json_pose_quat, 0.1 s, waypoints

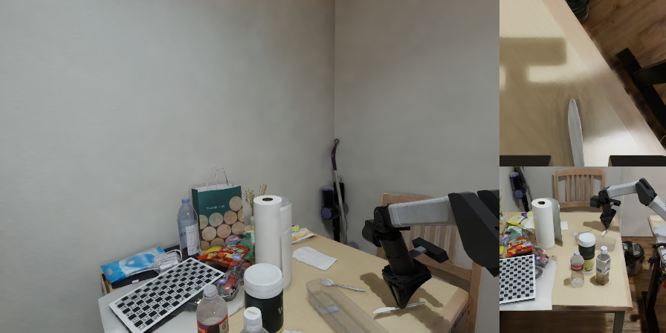R 411 -237 34, -24 -29 -92, -83 55 4, 9. Camera 156 441 518, 80 -58 -14, -59 -80 -4
{"arm": {"position": [0.411, -0.237, 0.034], "rotation": [0.179, 0.467, -0.863, 0.073], "gripper": 0.009}}

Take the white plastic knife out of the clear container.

{"arm": {"position": [0.411, -0.244, 0.021], "rotation": [0.176, 0.458, -0.868, 0.077], "gripper": 0.000}}
